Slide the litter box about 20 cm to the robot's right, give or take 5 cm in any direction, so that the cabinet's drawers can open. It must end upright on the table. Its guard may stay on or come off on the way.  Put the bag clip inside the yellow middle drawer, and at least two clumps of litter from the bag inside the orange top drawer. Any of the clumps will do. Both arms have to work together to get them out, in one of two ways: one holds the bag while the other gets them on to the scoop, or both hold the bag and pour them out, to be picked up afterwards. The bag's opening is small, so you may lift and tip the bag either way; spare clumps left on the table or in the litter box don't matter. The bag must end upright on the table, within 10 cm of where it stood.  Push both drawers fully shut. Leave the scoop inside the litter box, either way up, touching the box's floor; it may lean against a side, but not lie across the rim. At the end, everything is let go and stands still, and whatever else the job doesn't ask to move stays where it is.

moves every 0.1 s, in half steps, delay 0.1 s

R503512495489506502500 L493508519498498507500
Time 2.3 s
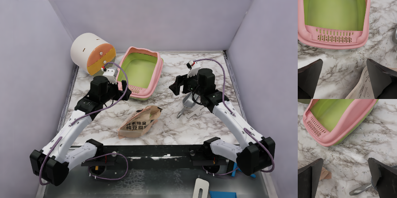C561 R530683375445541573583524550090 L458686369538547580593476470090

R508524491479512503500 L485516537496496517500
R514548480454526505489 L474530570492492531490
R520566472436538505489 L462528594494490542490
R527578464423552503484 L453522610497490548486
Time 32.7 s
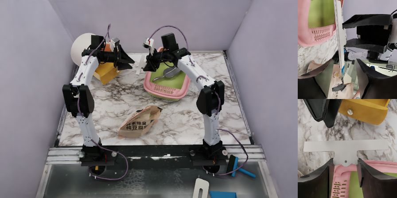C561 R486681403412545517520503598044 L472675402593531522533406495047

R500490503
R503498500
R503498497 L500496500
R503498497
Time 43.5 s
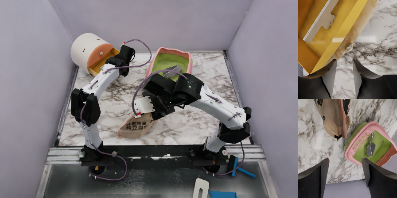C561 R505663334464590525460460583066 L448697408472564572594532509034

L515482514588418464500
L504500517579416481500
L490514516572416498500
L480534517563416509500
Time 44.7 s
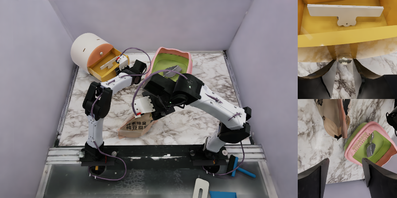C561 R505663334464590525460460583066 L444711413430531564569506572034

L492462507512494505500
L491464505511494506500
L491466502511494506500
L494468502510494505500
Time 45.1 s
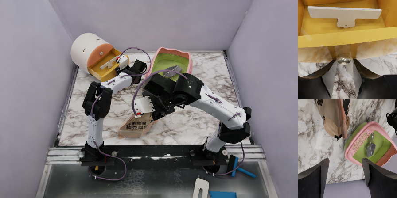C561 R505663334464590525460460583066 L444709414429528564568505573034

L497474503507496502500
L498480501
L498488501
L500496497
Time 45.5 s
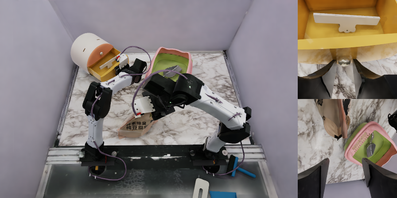C561 R505663334464590525460460583066 L443706415427524564567504575034

L500496497
L500498497
L500498497
hold
hold
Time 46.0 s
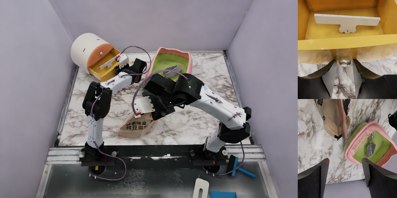C561 R505663334464590525460460583066 L443706414427524564567504575034

hold
hold
hold
hold
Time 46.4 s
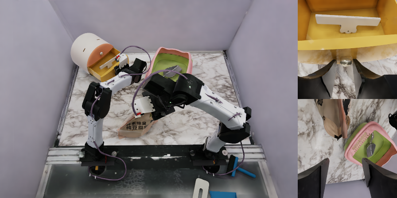C561 R505663334464590525460460583066 L443706414427525564566504575034

hold
R488512495495500497500 L488502513
R472526490492502494500 L471502525
R454544484489502491493 L455502542
R443554480485504489493 L438504557
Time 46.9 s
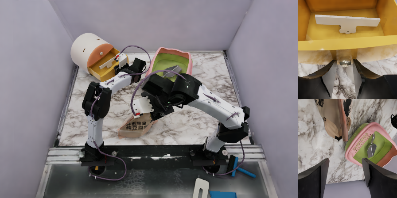C561 R504665334466591524459463583066 L442705416427525564566503575034

R435554474484504490488 L430506563
R431550473483506493493 L430510566
R438536477487506498492 L437516568497506503500
R448522479489504502500 L441520570497508503500
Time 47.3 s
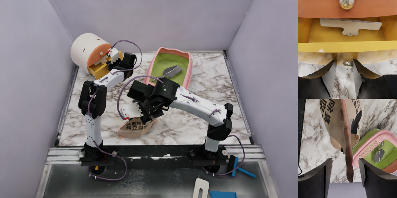C561 R496676331476596517457474586053 L430703423426525562565501576034

R467504484494504505500 L450524565495506504500
R478492490497504508500 L458530558494508502500
R486486491499502508500 L471530549494508502500
R488486492499502508500 L479530542494508502500
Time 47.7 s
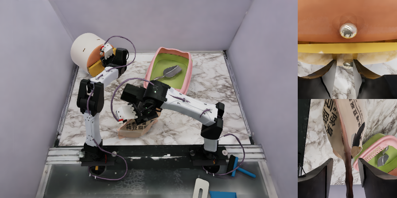C561 R492680330478597513458478588051 L420702431426525562565501576034

R488486492501502507460 L489532533496508501500
R488486492501502507460 L497532527496506501500
R489486494501500507461 L503534521496506501500
R492492497501500504487 L504534520496506501500
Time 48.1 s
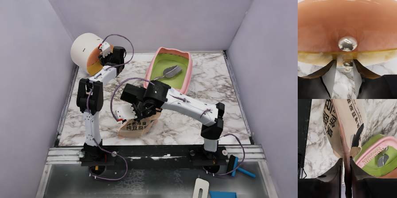C561 R491679329476596513459478589011 L419702433426524563565502576034

R490494501501498504490 L504534517496506501500
R491494502503498503490 L504534517496506501500
R493494501503498503490 L503532516496504501500
R493494501 L501522510
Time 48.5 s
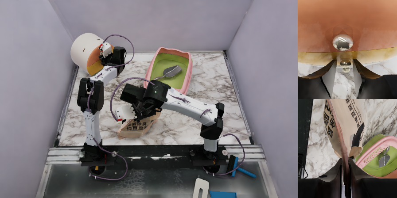C561 R491679329476596513459478589011 L419704434427525564566503575034

R494494502 L500508506
R494496502 L498496501
R495496504 L497492500
R495496504 L497492500
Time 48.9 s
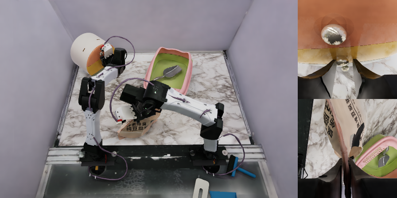C561 R491679329476596513459478588011 L420707435428526564567505574034

R495496504 L497492500
R495496504 L497492500
R495496504 L497492500
R495496504 L497492500
R495496504 L497492500
R495496504 L497494500
R495496504 L497494500
R497496503 L499494498
R497496503 L499496498
R497496503 L499496498
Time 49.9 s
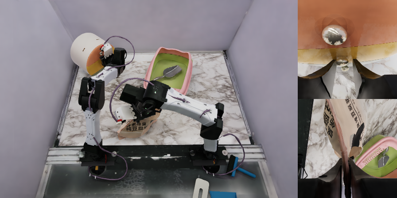C561 R490679329475596513459478588011 L419707435428526564567504574034

L499496498
L499496498
L499496498
R504498502 L499496498
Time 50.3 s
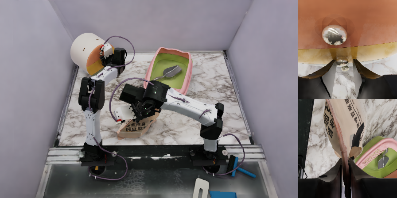C561 R490678329475596512458478588011 L419707435428526564567504574034

R504498502 L499496498
R504498502 L499496498
R504498502
hold
R504482502 L517492486
R504466502 L535488473
R509452508502500506490 L562476443500504500500
R522448513505500509490 L584468414498508501500
R544466523504500502491 L588454381492524507500
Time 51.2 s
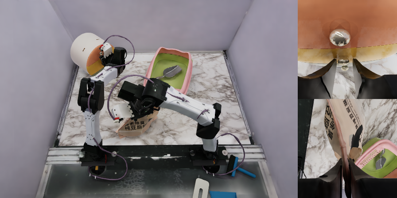C561 R487675329471595512459476588010 L421703433428524565567501574034

R553474533503498497491 L577442366492538509500
R562474541 L552432359491548514507
R569474543505494496491 L546420370492558512507
R574474542506494498491 L552418380493566514509
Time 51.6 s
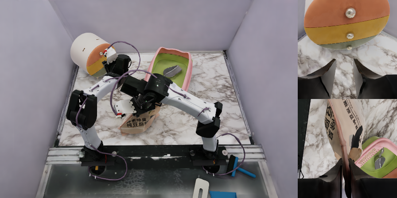C561 R490674334471595511458477588010 L431691412439523576578502563038

R575476538504492499491 L565432383490572516505
R572482530502490499491 L574452378487576519507
R564486524500490497491 L571466372484578524500
R546502510499490498491 L562486364481576527506
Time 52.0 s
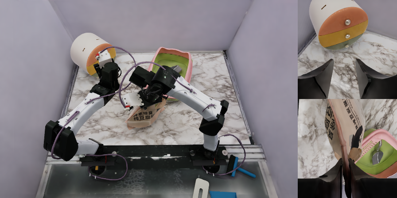C561 R499673343474596512456477587010 L436669390466514593594499534048

R533516498499492498491 L554500358480574528500
R526526490499494498491 L550518353479570531505
R519534489 L547530350478568532500
R515530490496496495491 L549546349479566534505
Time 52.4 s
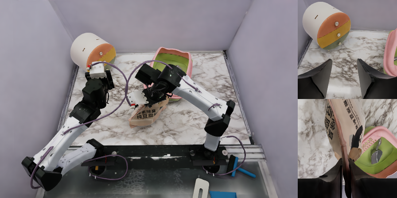C561 R501674344472595513456475586010 L439658370491508599600502509053

R511526491496496495491 L549554349479564534500
R508522493495498494491 L556562351482562537506
R509522492495498494491 L558566354484558540500
R511520491495498494540 L570566370493550541507
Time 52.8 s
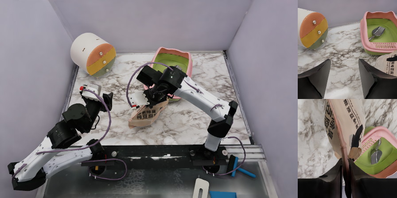C561 R502676344471595513455474586010 L447656344530507595595506470059

R511520491495498494540 L569554387506540534500
R512518489493498492540 L577554430518522530506
R520522483489500488528 L597556456525518526500
R520524483488500486524 L607550476523520517500
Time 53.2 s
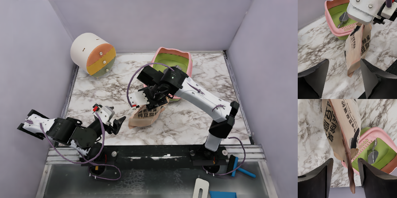C561 R501675345468593516455470584055 L463662325559513580578514440066

R518522484489500488515 L619536476518530511500
R517516486491500489500 L610520474511534506500
R511510491492502494500 L601518470509536508500
R505506493495502497500 L577522470509530511500
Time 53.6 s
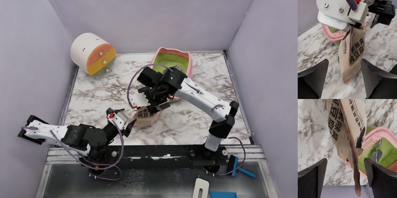C561 R503677343473595513453475585074 L476666325564508576574519436067

R500504497 L554526474508522512500
L537528478506516513500
R497502503 L530530482505512514500
R495502504 L527534482504512517500
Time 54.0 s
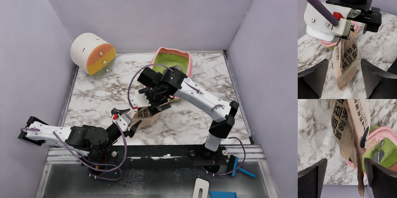C561 R504677343473596511453477585074 L479665324567505574572519433067

R495502504 L525538483504510517500
R497502503 L522536486504510517500
R497502503 L513526491503506513500
R497500503 L505508493501504504500
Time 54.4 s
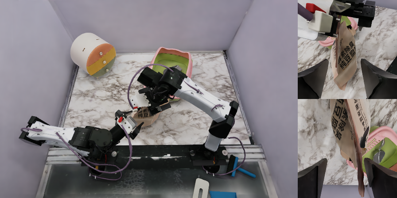C561 R504677343473596511454477586075 L482669323569508572568525431067

R497500503
R497500503 L497498500
R497498503 L497498500
R497496503 L496498501
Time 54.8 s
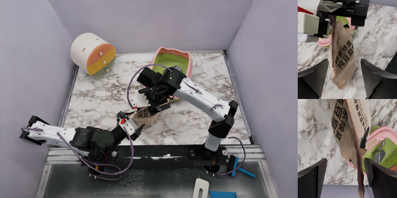C561 R503678343474596511454478586075 L483669322571509570566526430067

R498496501 L496498501
R498496501
R498496501
R497496500
R497496500
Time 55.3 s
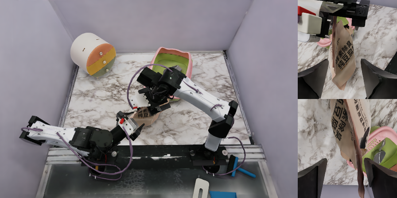C561 R503678343474596511454478586075 L482669322571509570566525430067

R498498513508498493489 L492506518502500499500
R498498525511498485489 L486510533503500497500
R499500533514498480483 L482524553509504492500
R508504530515496474490 L487528561512510487500
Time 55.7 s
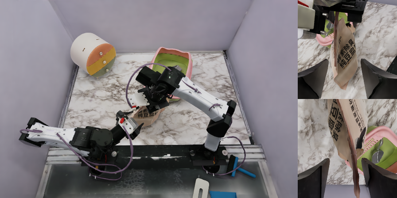C561 R502677345474596513454476586063 L481672325569509572568527431067

R517506520510494478493 L503536546518520479492
R521500509507494483500 L521536527523528472492
R518496500506494489500 L537526503525532473490
R516496500505496490500 L537506494523532472495
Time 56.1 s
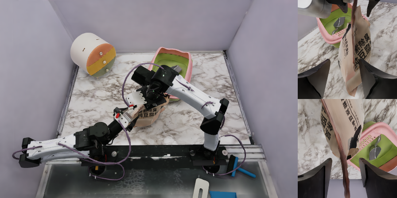C561 R501678348481597516453476585055 L476684335568502573570527434059

R513496499503496492500 L529468491519524473500
R511496498503494492500 L520452493515518474500
R509498498503496495500 L513452494511512480500
R506502498502496496500 L509462495508508485500
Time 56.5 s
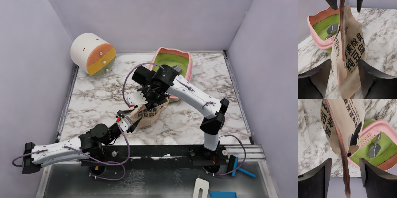C561 R503678348483597518452476584055 L480686335575494566565526429056

R502502496500498497460 L506474498506506489460
R502502496499498498460 L506480498506504492460
R502502496499500498460 L503484497505504493460
R502502499500500500483 L502490499503502497483
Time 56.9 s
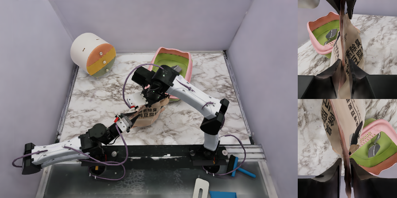C561 R503678348484597518450477583014 L480683334576489564564525428014

R500502500500500500490 L502496499502502499490
R498502501500498500490 L505496496499502498492
R498502501500496500490 L505496496497504497492
L505496496497502497492
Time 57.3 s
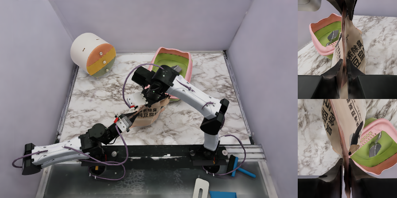C561 R503678348484597518451477584011 L480683335576488564565527429009

L503496497
L505496496
L502496499
L502496499
L502496499
L502496499
L502496499
L502496499
L502496499
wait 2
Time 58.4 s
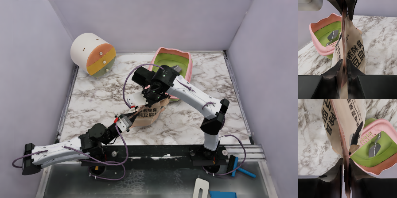C561 R503678348484597518450476584011 L480683335576488564565526429009

L502496499
hold
R506480498507498505490 L508476493505498503492
R510460494512494508490 L514454488514496509492
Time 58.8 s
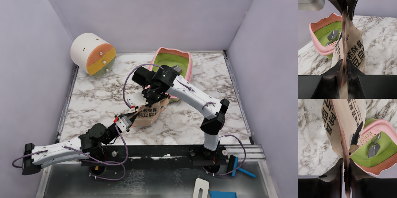C561 R503678348484597518450476583011 L480683335575488565565526429009

R519430494524492516490 L521410482523492523492
R523402496532492525490 L524372479533490532492
R515384505531496539490 L514336485531494539492
R500372518531502550490 L500312497526494539493
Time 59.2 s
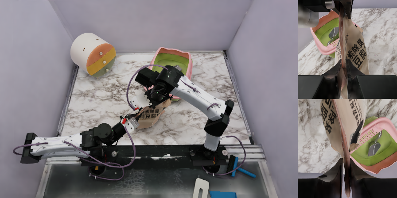C561 R508674346483597518447476581011 L485677332575499566562537431008

R477382531517502559490 L485318510516496542493
R459400538503502564490 L475332517504496541493
R452426536495502555490 L472360516501498531493
R453444531491502548490 L473384515499502520493
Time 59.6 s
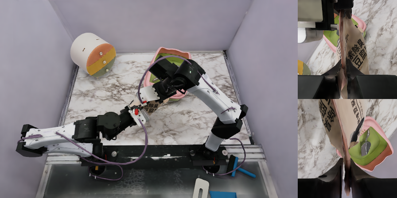C561 R509662347463591520453463580011 L487658333570519568552551432008

R459458523498502534490 L477416507505506506494
R465468520503502524490 L481434503509508498494
R472468519507504520490 L487440501513508491494
R477466523510506518490 L490440501516508491494
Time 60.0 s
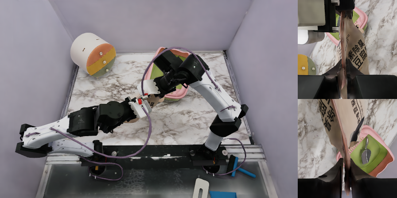C561 R507660348455588514456464582011 L485652334567531568548551429007

R477464523512506516490 L491438502518508490494
R478464524513506518490 L491438502518508490494
R480464523512506516490 L494440502518508490494
R482468521512506516490 L496444501518508490494
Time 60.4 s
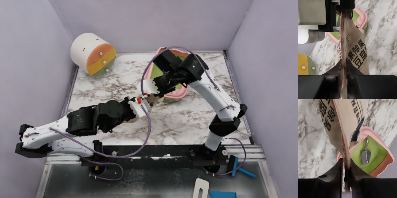C561 R506660348454588514456464582011 L484652334567531568548551429007

R485472519510506515490 L497448500515506490494
R485482516508506512490 L500458500512506489494
R489488515507506508490 L504468499511504491494
R496492511505506503490 L510476499508504493494
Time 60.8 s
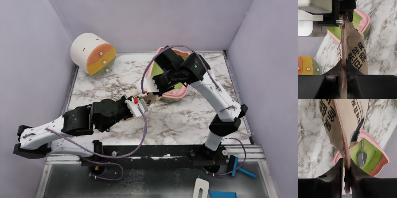C561 R503657349448584515458459581011 L482648334568527568547554431007

R502496509503506500490 L514482498505504493494
R507500508502506499490 L514486498502502493495
R505502506502506499490 L516488497502502493495
R505504506500506497490 L516488497501502492495
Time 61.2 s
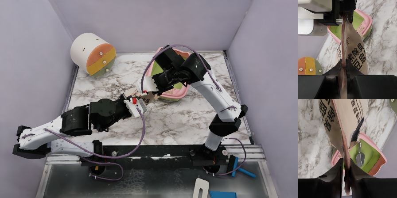C561 R503656349447583517459458581011 L482646335569526568547556432007

R505504506 L514488498501502492495
R505504506 L514490498499502493495
R504504507 L511490498499502493495
R504504507 L511490498499502493495
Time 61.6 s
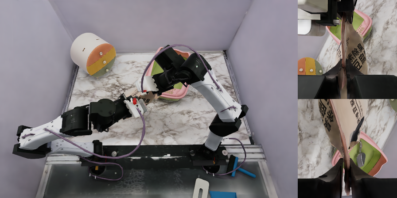C561 R503656349447583517460458582011 L482646334569525568547556432007

R502504506 L511490498499500493495
R502504506 L511490498499500493495
R502504506 L510490499501500492495
R501504504 L510490499501502492495
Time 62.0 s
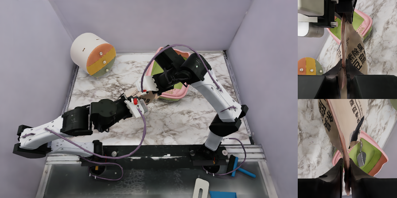C561 R503656349447583517461458582010 L482646334569526568547556432007

R501502504 L507490499499502490495
R501502504 L507490499499502490495
R501502504 L507490499499502490495
R501504504 L507490499499502490495
R501502504 L507490499501502492495
R501502504 L507490499501502492495
R501502504 L507490499501502492495
R501502504 L507490499499502493495
R500502503 L507490499499502493495
R492500507494498508491 L505474506493502498495
R482496510486496515491 L502458511486502505495
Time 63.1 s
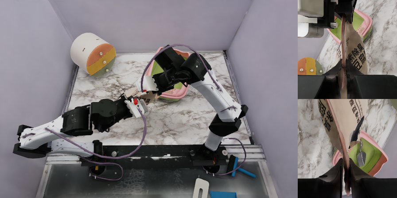C561 R503656350447583517461458582010 L482646334569526568547556432007

R466498513474496528491 L496440522475502517495
R449498515466496537491 L488430529469502525495
R431516507461496544490 L481442524465504527495
R415532494458496550490 L475456517465506527495
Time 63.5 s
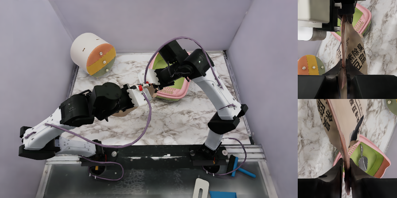C561 R502654353438578512467461586011 L482640339565542564539554425007

R400554486461494555490 L469482511471508531495
R392560483463496558490 L470492508475510529495
R386568491470500563490 L471510512485512529495
R378574497474502565490 L471522515490514528495
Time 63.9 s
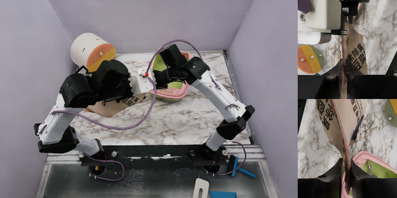C561 R492661352422562502477468592012 L477640342553567552525546415007

R372584500478504567490 L466538513492518528495
R370588499480506565490 L464550510492522528495
R500500500500500500490 L500500500500500500495
R500500500500500500490 L500500500500500500495
